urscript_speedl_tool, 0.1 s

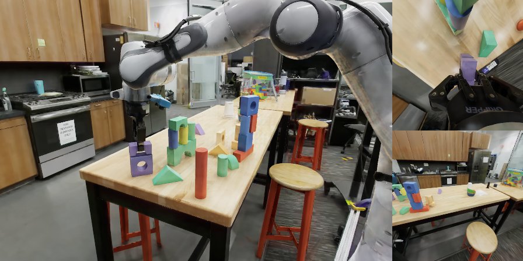R -194 291 737, 0 100 0, 38 0 -93, 37. Camera 399, 0 30 95, 100 -1 0

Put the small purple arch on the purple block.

speedl(in_tool([0.000, 0.000, 0.000, 0.02, 0.00, 0.00]), a=5)
rq_move(62)
